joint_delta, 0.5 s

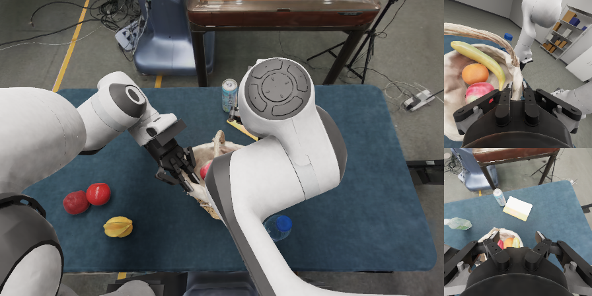R joints 3 -34 19 -150 -3 137 -10, 425 -103 343, 40 -9 -91, -20 -98 0, 85. L joints -34 7 30 -134 -39 90 85, 320 76 203, -63 -57 -53, -77 52 36, 21. Camera 131 -24 854, 41 2 -91, 1 -100 -2

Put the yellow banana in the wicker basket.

R463526431539530427482500 L457554439565476580542479
